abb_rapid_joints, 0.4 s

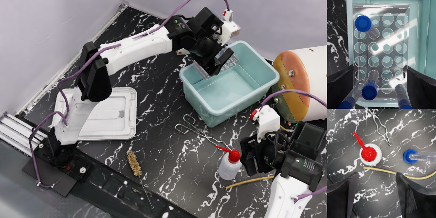R joints 1 59 57 -56 -37 -44, 231 -221 202, 43 59 -68, 82 -57 3, 62. L joints -32 126 126 -49 -3 -3, 469 15 193, 60 -32 -74, -47 -88 0, 73. Camera -191 -185 975, 46 27 -85, 50 -87 0
T_ROB_R: MoveAbsJ [0.5,59.3,57.4,-55.9,-36.6,-43.8], vmax, fine, tool0;
T_ROB_R: g_MoveTo 61.8;
T_ROB_L: MoveAbsJ [-32.0,125.6,125.6,-48.7,-3.4,-3.1], vmax, fine, tool0;
T_ROB_L: g_MoveTo 73.1;

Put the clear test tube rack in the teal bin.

T_ROB_R: MoveAbsJ [2.4,61.0,55.9,-58.2,-38.3,-49.3], vmax, fine, tool0;
T_ROB_L: MoveAbsJ [-35.1,129.3,132.4,-50.3,-5.8,-6.0], vmax, fine, tool0;
T_ROB_L: g_MoveTo 31.6;
